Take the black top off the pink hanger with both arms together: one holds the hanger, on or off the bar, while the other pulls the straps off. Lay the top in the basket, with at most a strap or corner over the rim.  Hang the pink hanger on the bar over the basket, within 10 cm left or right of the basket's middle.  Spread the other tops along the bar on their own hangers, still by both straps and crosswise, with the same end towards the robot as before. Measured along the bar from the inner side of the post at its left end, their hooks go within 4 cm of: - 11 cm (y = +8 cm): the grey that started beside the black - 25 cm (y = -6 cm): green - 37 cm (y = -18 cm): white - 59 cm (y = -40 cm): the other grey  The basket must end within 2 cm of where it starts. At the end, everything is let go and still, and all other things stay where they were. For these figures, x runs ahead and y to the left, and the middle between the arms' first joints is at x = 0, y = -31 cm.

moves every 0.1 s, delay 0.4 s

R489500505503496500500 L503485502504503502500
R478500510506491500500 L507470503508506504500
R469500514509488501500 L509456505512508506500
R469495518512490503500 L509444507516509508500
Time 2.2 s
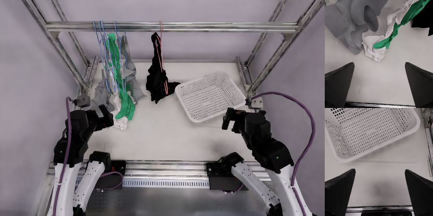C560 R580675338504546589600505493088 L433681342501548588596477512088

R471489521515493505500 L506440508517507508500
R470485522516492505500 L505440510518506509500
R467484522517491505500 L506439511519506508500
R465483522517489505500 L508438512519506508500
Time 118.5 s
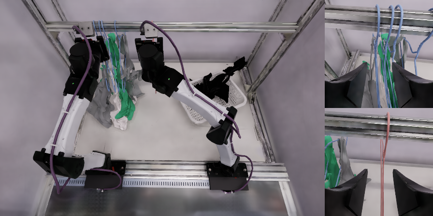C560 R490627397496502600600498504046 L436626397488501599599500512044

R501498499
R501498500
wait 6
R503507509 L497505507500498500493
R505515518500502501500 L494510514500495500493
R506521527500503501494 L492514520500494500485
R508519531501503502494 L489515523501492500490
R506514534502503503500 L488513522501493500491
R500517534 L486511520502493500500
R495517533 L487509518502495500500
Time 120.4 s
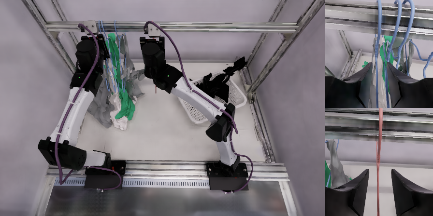C560 R493635407499502600600497501041 L434632406482503598598501518026

R500496505 L493502511
R500496504 L495500508
R501496504 L496498507
R501496504 L497497508
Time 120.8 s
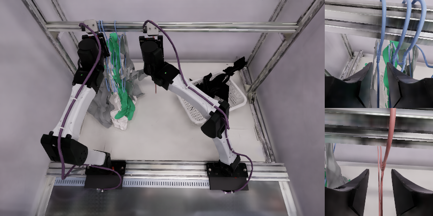C560 R491638413498502600600497502041 L432634410480503598598501520026

R501497504 L496498510
R500499503 L496498511
R499502502 L497498508
R499502501 L498498505
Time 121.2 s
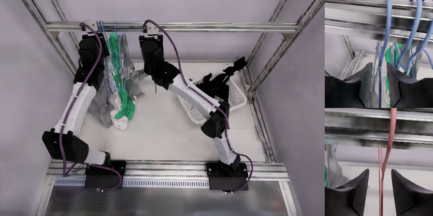C560 R491638414498502600600498502041 L431635412479503598598501521026

L499498503
L500498502
L500498502
L500498502
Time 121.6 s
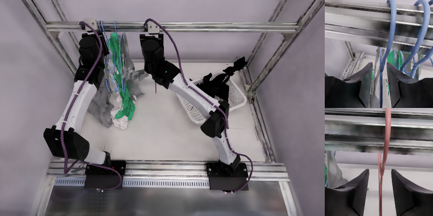C560 R492637415498501600600499502041 L430635414478502597597501522026

L500498502
L500498501
hold
L501498500
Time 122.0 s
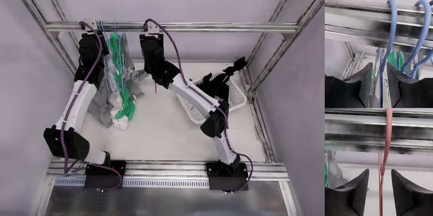C560 R491637415498501600600499502041 L430635414478502598598501522026

hold
hold
hold
hold
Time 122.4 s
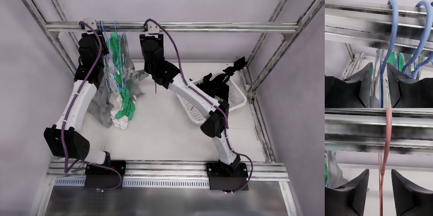C560 R491637415498501600600499502041 L430635415478502598598500522026

hold
hold
hold
hold
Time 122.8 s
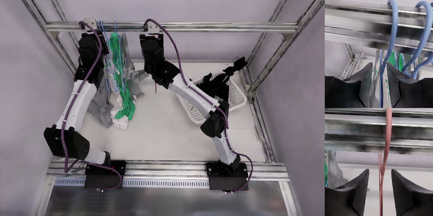C560 R491637415498501600600499502041 L430635415478502598598500522026

hold
hold
hold
hold
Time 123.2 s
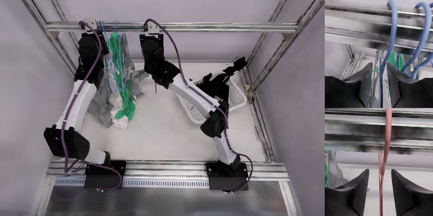C560 R491637415498501600600499502041 L430635415479501598598500521026

hold
hold
hold
hold
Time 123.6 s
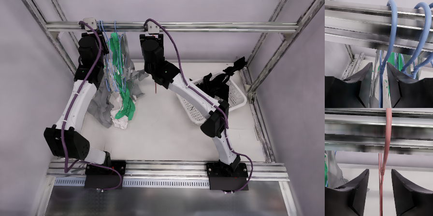C560 R491637415498501600600499502041 L430635415479501598598500521026

hold
hold
hold
hold
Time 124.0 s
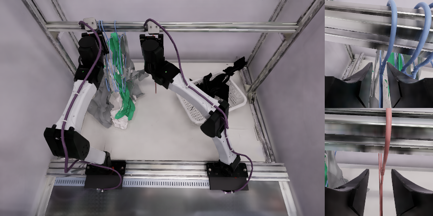C560 R491637415498501600600499502041 L430635415479501598598500521026

hold
R500500499500500499460 L501500499500500500474
R500500499500500499460 L503500499500500500474
R500500500500500499473 L503500499500500500484
